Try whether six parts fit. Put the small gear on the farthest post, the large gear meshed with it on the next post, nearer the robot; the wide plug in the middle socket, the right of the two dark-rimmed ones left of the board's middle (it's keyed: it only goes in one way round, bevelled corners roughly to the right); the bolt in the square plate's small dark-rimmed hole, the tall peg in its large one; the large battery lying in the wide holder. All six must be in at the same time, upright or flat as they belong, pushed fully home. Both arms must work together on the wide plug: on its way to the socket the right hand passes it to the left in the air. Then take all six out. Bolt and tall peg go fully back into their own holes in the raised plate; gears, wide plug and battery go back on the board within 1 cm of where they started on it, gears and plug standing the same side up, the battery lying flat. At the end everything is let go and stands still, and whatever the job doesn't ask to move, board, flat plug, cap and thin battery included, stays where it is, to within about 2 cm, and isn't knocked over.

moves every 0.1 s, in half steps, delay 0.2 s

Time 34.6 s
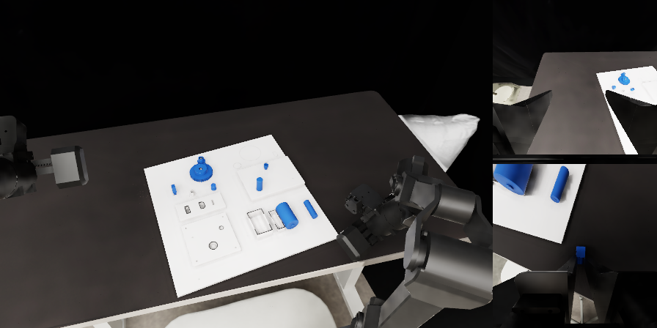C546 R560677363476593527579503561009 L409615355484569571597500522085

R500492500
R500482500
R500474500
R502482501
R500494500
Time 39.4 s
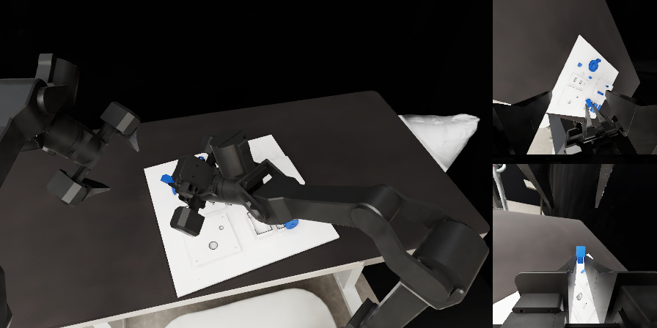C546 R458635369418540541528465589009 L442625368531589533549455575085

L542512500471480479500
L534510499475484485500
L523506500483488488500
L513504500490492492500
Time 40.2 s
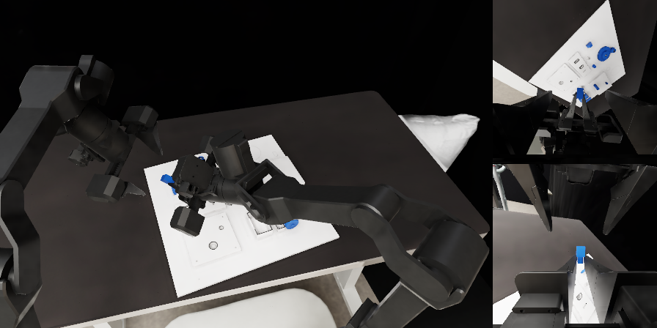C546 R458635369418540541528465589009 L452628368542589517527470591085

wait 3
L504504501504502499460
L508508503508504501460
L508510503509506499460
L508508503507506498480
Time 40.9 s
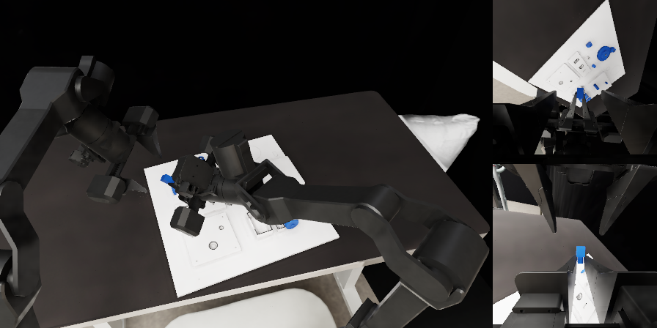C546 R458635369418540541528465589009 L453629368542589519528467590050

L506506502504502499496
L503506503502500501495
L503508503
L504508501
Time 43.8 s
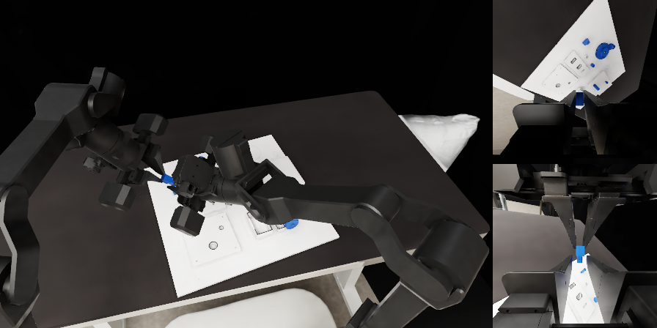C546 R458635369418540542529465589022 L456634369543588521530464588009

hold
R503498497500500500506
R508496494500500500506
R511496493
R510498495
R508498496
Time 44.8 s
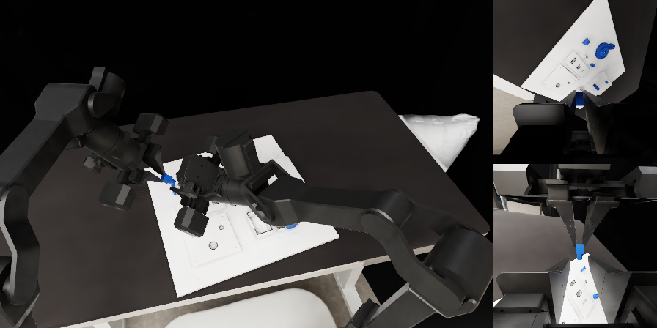C546 R461634367418540542529465589028 L456634369543588521530464588009

R508498496 L496490499
R508498496 L497492497
R506498496 L496492499
R506500496 L496492499
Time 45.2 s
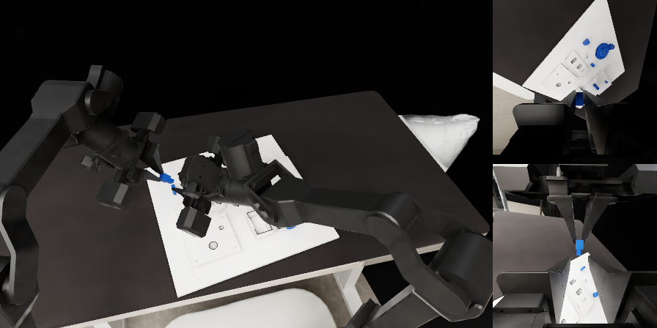C546 R462634367418540542529465589028 L455632369543588521530464589009

R505498498 L496490499
R504498499 L496494499
L498496499
hold
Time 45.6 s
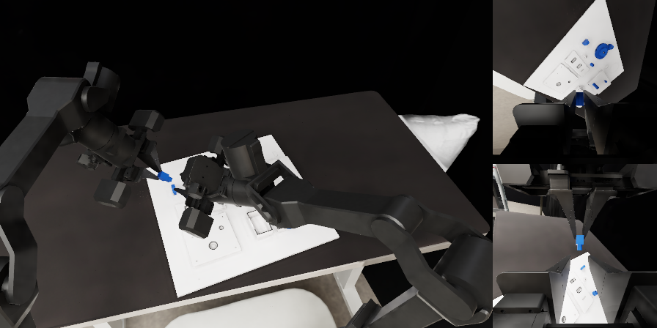C546 R463633366418540542529465589028 L454631369543588521530464589009

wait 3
R512508515494506498500
R543526559482526496500
R589550611467552493500
R639570643456576493500
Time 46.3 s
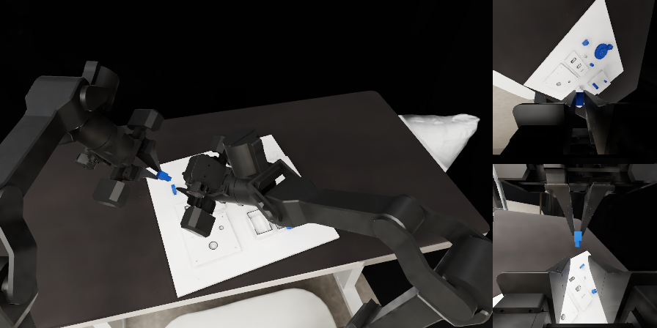C546 R465634369420541544532467589028 L454631369543588521530464589009

R683582650449592495500
R712588633446600496500
R725586603449600499500
R710574566457590502500
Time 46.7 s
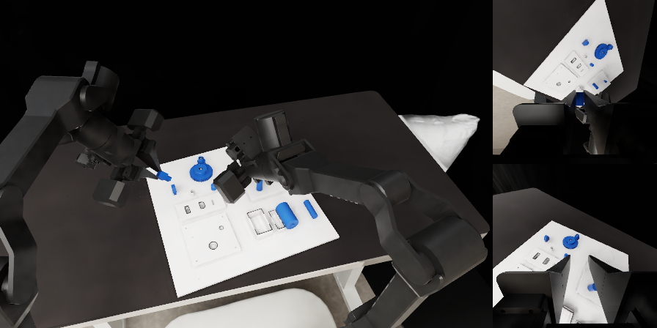C546 R495649396452562563574490566028 L454631369543588521530464589009

R672558534470572502500
R607534514483544500500
R543514504494518500500
R506502502
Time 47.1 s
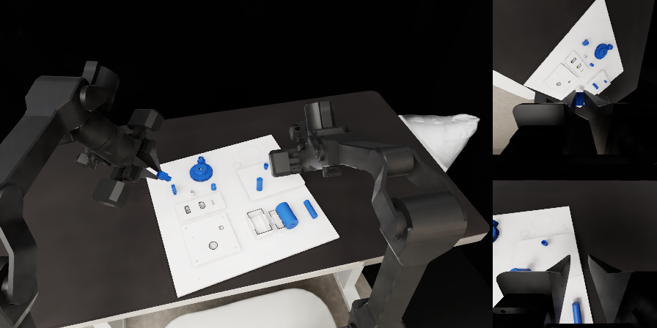C546 R536663407491579560599501513028 L454631369543588521530464588009

hold
hold
hold
hold
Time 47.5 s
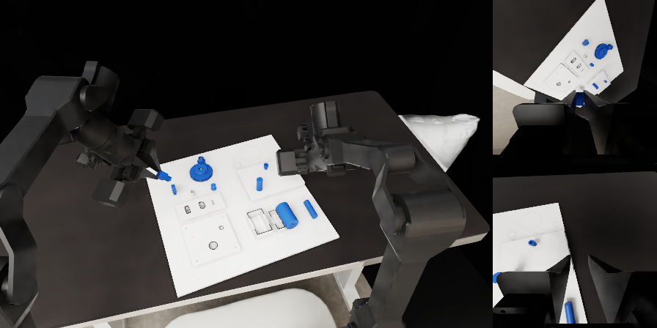C546 R537664407492580560599501512028 L454631369543588521530464588009

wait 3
L501508503501502503491
L506528515506510513491
L512554532511520529491
L519576544517530542491
L525586551520536551491
L531594551523542557491
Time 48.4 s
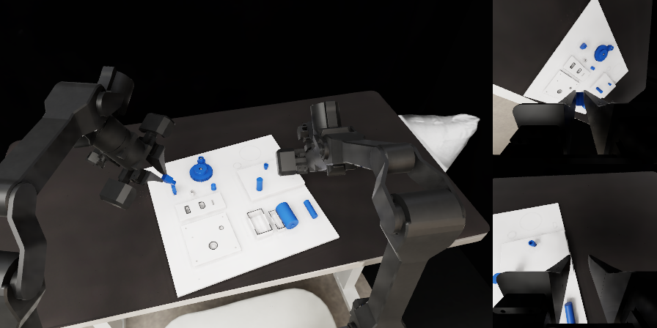C546 R537663407492580560599501512028 L456638372533592522543464583009

L536592548524542559491
L540586543522542558491
L540572537520538553491
L535558527518532546491
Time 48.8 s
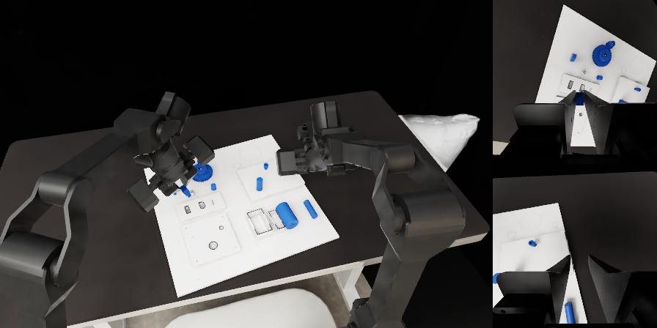C546 R537663407492580560599501512028 L463657381505595531577477559009

L528544516513524536491
L518524510509514522491
L505510504503504510491
hold
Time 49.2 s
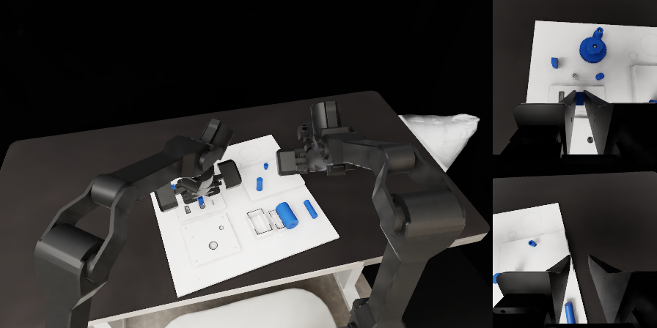C546 R537663407492580560599501512028 L470668385485590542593498537009

hold
hold
hold
hold
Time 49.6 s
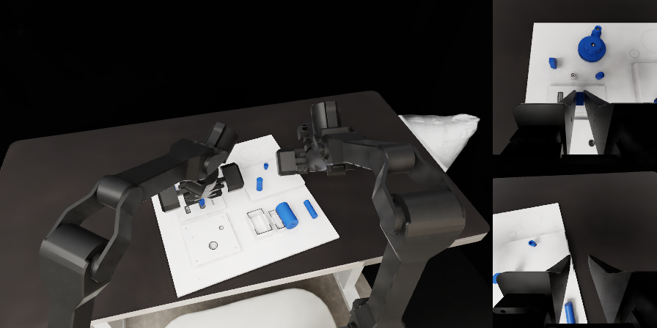C546 R537663407492580560599501512028 L470669385484589542593499537009

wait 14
L500502500
L501506498501502498491
L499510496
L501508496
L501508498
L501508498
L500508500
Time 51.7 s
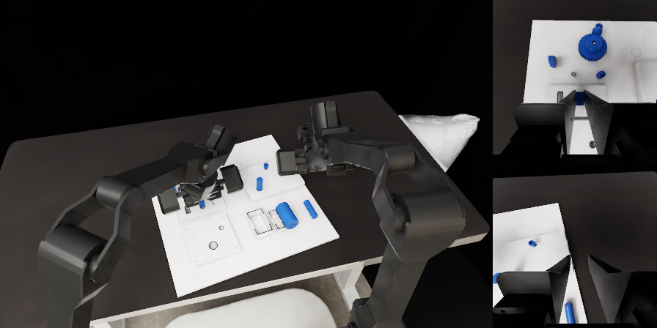C546 R537663407492580560599501512028 L470670385485589543593498537009

L500510500
L500508500
L500506500
L499504497
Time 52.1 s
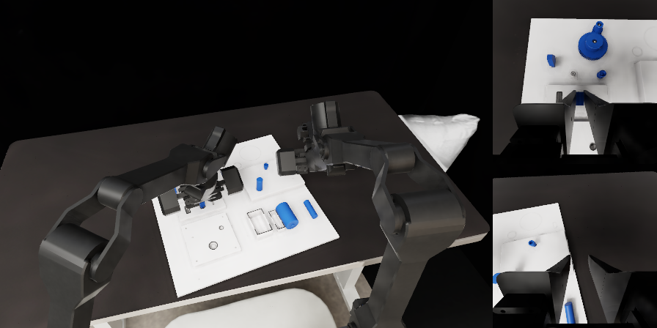C546 R537663407492580560599501512028 L470671385485589543593498537009

hold
hold
hold
hold
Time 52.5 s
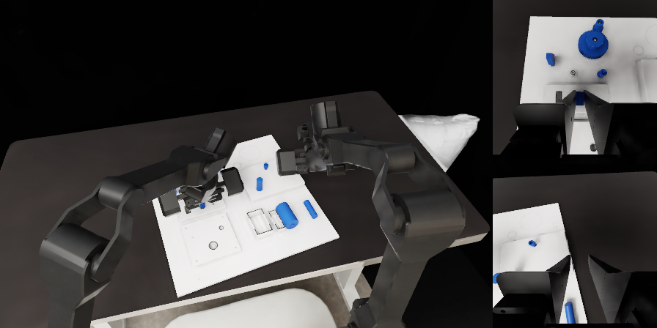C546 R537663407492580560599501512028 L470672385485589543593498537009

hold
L500504500
L499506502
L500508500
L500508500
L500506500
L500504500
L500504500499500502514
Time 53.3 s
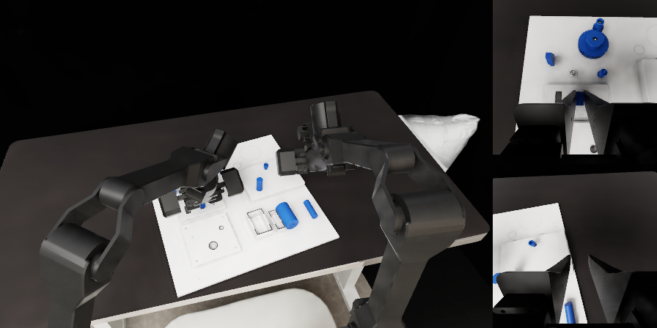C546 R537663407492580560599501512028 L470673385485589543593497537009

L500504500499500502513
L500504500500500500512
hold
hold
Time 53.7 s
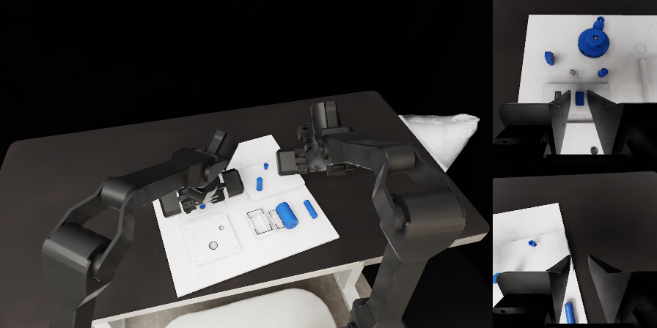C546 R537663407492580560599501512028 L470673385485589543593498537024

hold
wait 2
L500488500
L498478499
L498474499
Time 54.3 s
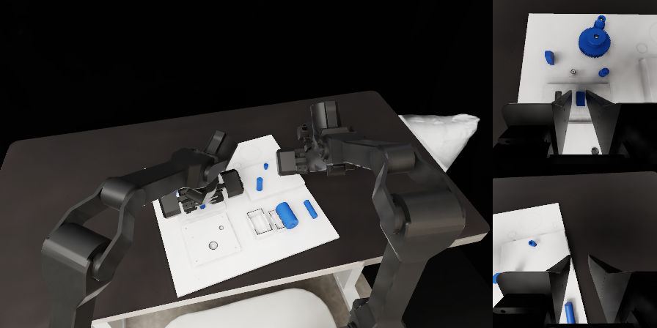C546 R537663407492580560599501512028 L470673385485589543593498537021

L501478498
L500488500
L500496500
hold
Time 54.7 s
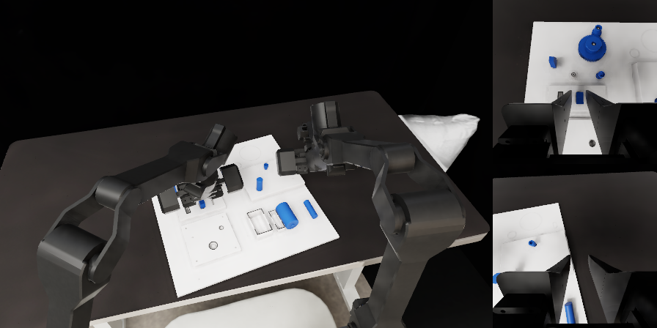C546 R537663407492580560599501512028 L470669385485589543593498537021

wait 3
L487496500
L450476504
L403452507501498498500
L358432500503496499500
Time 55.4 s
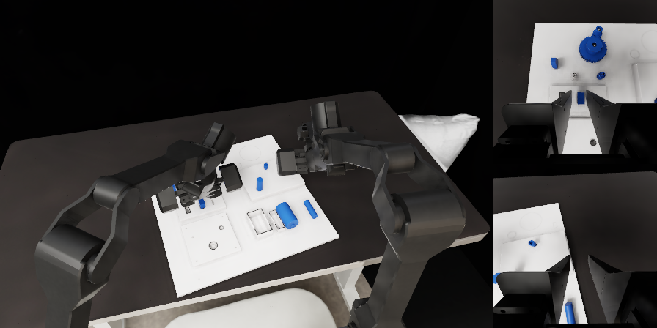C546 R537663407492580560599501512028 L468668385485589543593498537021

L327422485504496499500
L310416462506496500500
L310416439508496503500
L318418420511496506500
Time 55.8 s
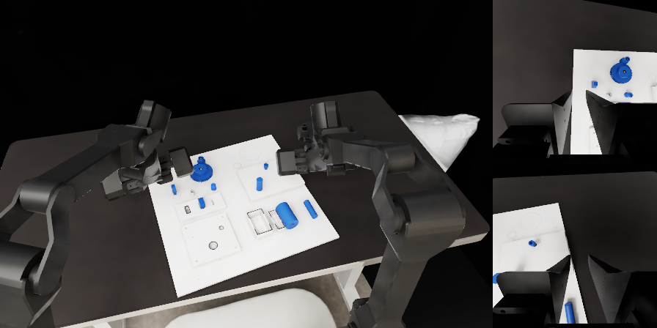C546 R537663407492580560599501512028 L438654384485589544592496540021

L340428407512496508500
L371440403511498510500
L402454411509498511500
L431466430506498508500
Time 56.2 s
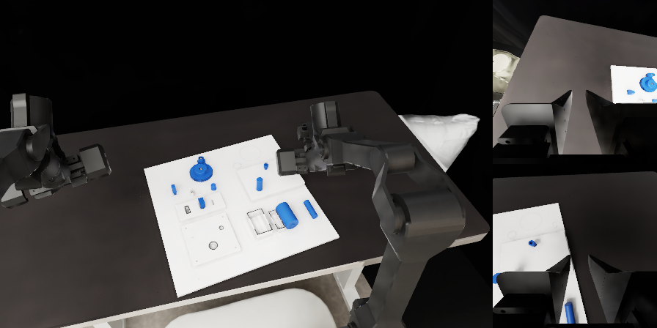C546 R537663407492580560599501512028 L403638368481585550590495543021

L461482455502498505500
L486492480
hold
hold
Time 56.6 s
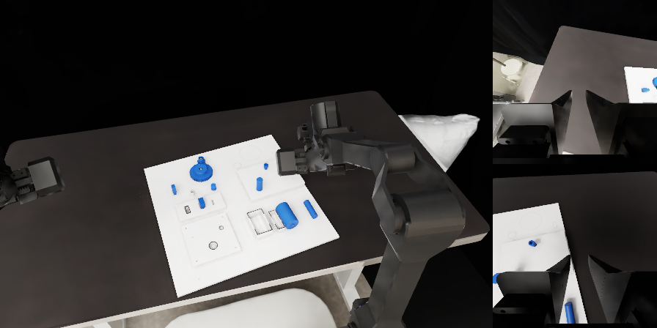C546 R537663407492580560599501512028 L391632355476582552590498543021

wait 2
R468502512500494500500
R395512536498476499500
R334520546500464500500
R353520534500468500500
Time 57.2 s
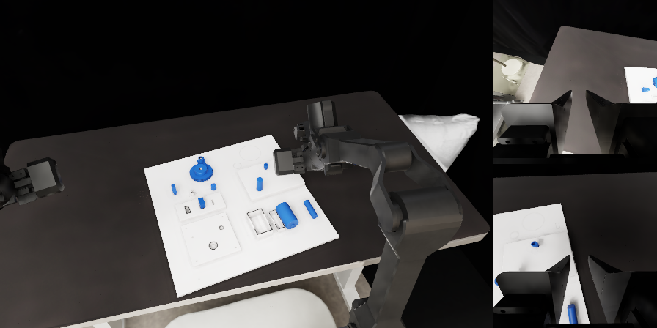C546 R532664409490580559599501516028 L391632355476582552590498543021

R428512513500484500500
R488502504
R504500501
hold
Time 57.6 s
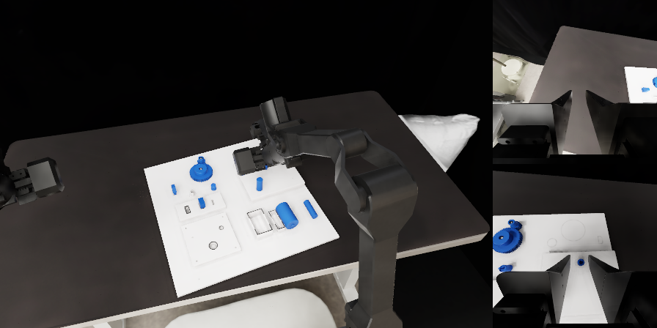C546 R509667415479580556595502532028 L391632355476582552590498543021

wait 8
R500506500
R500512500
R500518500
R500520500
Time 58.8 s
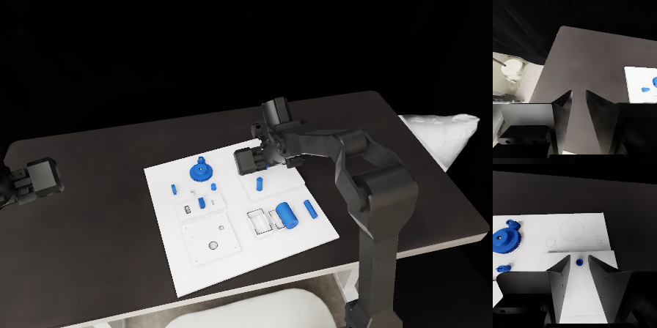C546 R510668415479580557595501532028 L391632355476582552590498543021

R500520500
R500516500498500499496
R500508500
R500504500500500500482
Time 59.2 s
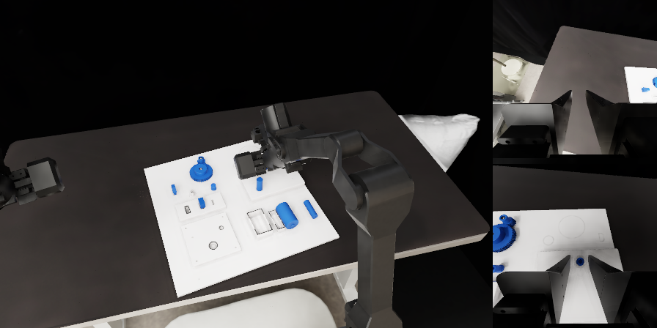C546 R510671415479580556595501532026 L391632355476582552590498543021

R500500500500500500484
R500500500500500500494
hold
hold
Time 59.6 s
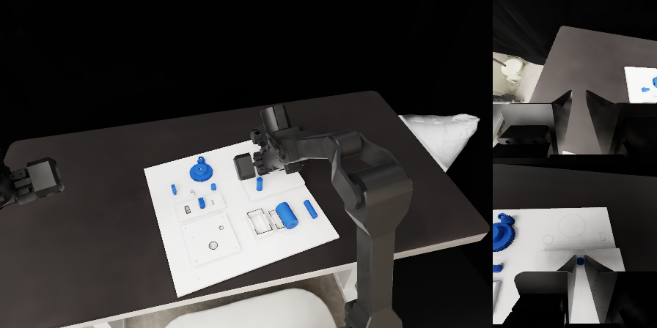C546 R509672415479580556595501532009 L391632355476582552590498543021

hold
R500496500
R500492500
R500484500
R500474500
R500468500
R500470500
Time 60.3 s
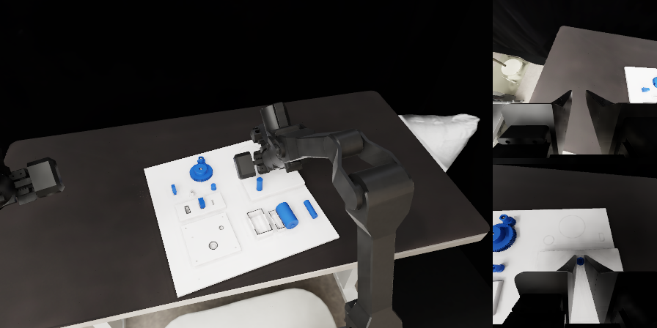C546 R510670415480580556595501532009 L391632355476582552590498543021

R499480502
R500494500
hold
hold
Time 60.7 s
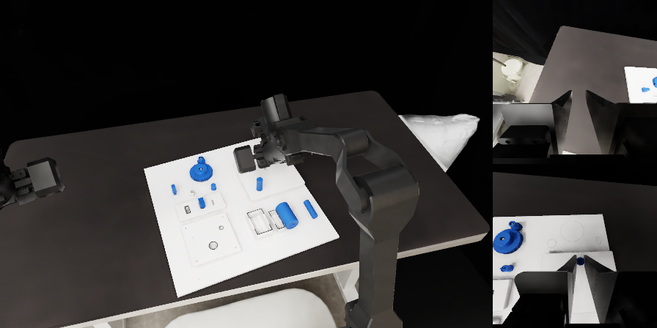C546 R510666415480580556595501532009 L391632355476582552590498543021

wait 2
R481498483500494500500
R434496433500480500500
R388498370500464500500
R373504323500452500500
R391510308500450500500
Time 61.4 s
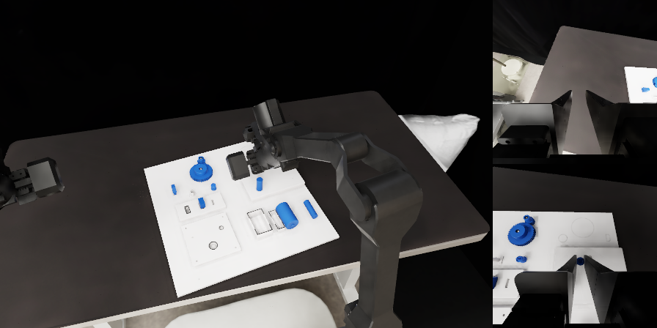C546 R502665406475580554591501541009 L391632355476582552590498543021

R426512328500456500500
R463510388498472499500
R487504453500490500500
R497500490
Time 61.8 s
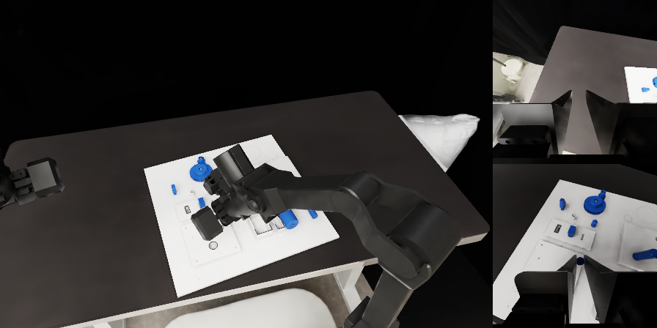C546 R482667372459580544574501567009 L391632355476582552590498543021

hold
hold
hold
hold
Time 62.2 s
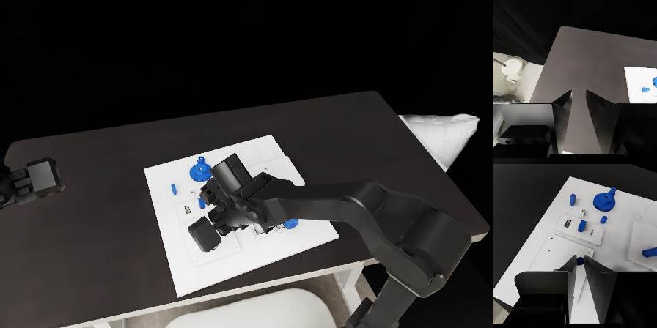C546 R481667368458580543572501569009 L391632355476582552590498543021

hold
R500504500
R501508498498498499500
R500508500
R500506500
R500508500
R500508500
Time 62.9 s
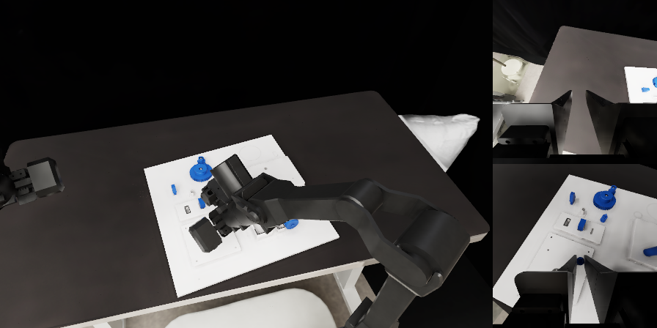C546 R481668369458580542573501569009 L391632355476582552590498543021

R500510500
R500506500
R500506500
R500506500
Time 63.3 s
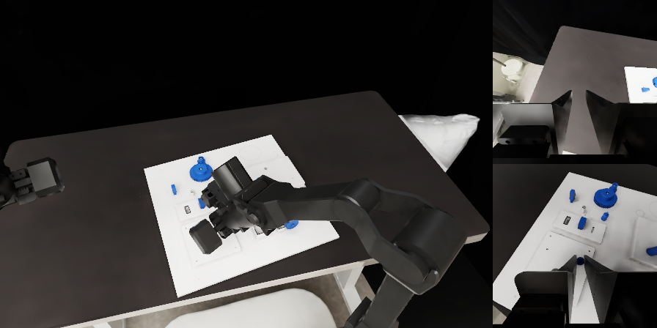C546 R481669368458580542573501569009 L391632355476582552590498543021

R500508500
R500508500
R500510500
R500512500
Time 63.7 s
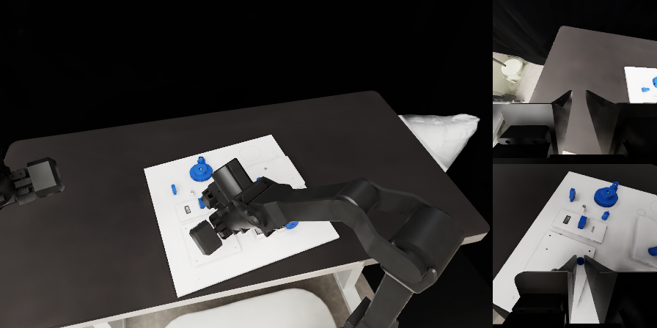C546 R481670369458580543573501569009 L391632355476582552590498543021

R501510498
R503510497
R503510497
R503508497
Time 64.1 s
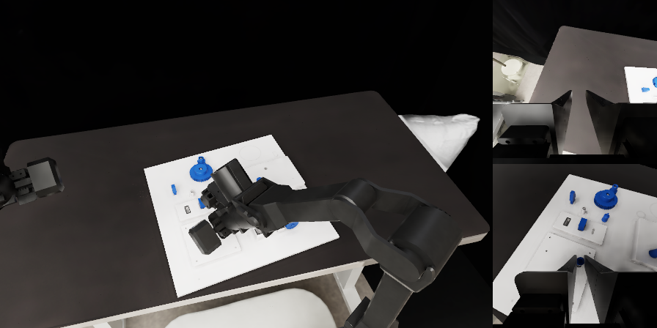C546 R481670369457579544573501569009 L391632355476582552590498543021

R503508497
R503508497
R504510495
R503508497
R503508497
R503508497
R501508496
R503510497
R504510495
R503508497
R503498497
R503488497
R501490496
R500496500
hold
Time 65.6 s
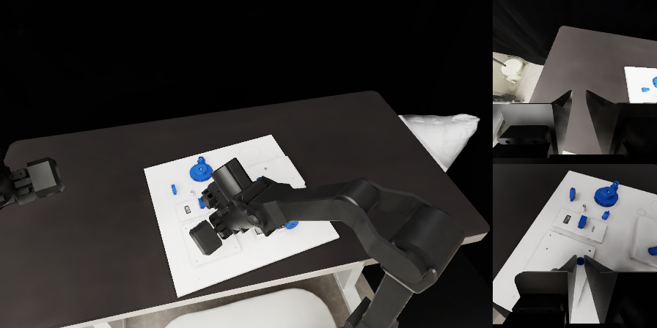C546 R482670368458581542573501569009 L391632355476582552590498543021

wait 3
R498500499
R499504497500498500500
R501508498
R500508500
R500508500
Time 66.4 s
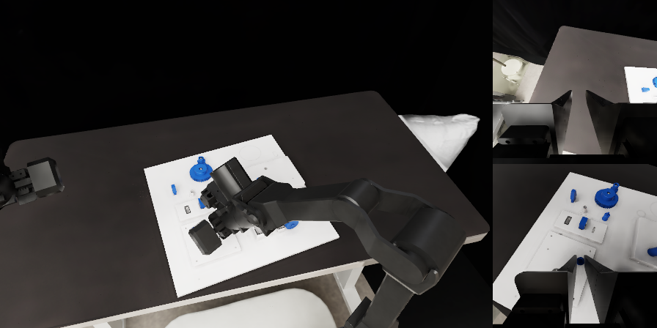C546 R481670368458580542572501569009 L391632355476582552590498543021

R501508498
R501510498
R501510498
R501508498
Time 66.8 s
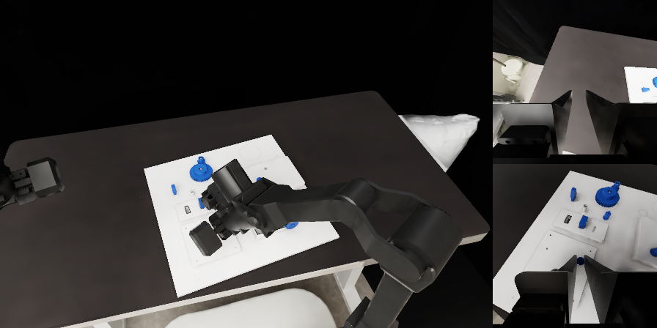C546 R481671368458580542572501569009 L391632355476582552590498543021

R503504499
hold
hold
R500506500
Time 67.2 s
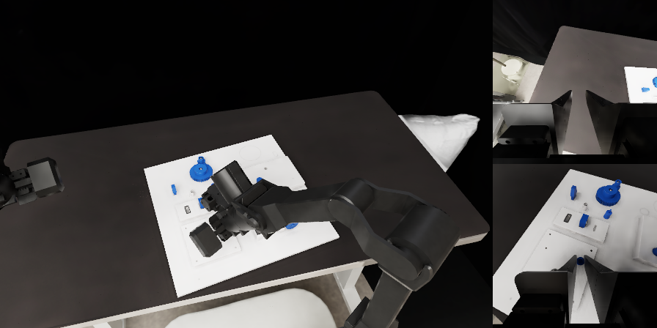C546 R481672368458580542572501569009 L391632355476582552590498543021

R499510502
R500510500
hold
hold
R500502500500500500514
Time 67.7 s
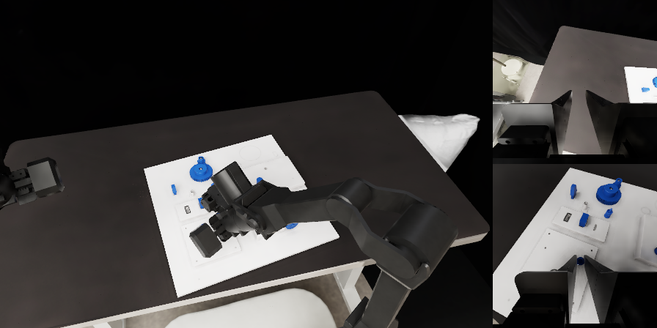C546 R481672369458580542572501569009 L391632355476582552590498543021

R500502500498500499514
R500504500498500499510
hold
hold
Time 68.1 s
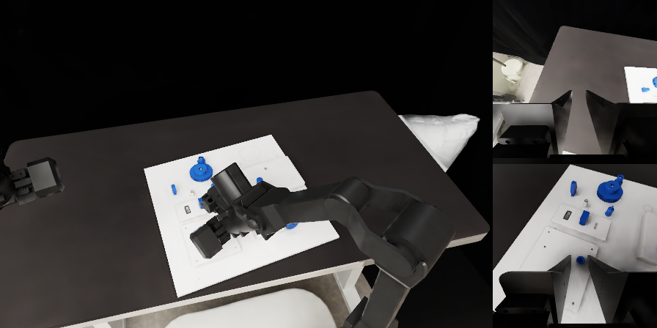C546 R481673368458581542572501570023 L391632355476582552590498543021

hold
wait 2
R500488500500500500510
R501478498500500500510
R500474500
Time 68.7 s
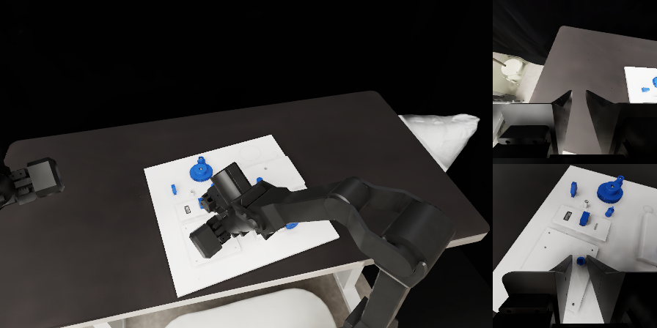C546 R481673368458581542572501570028 L391632355476582552590498543021

R500476500
R500488500
hold
hold
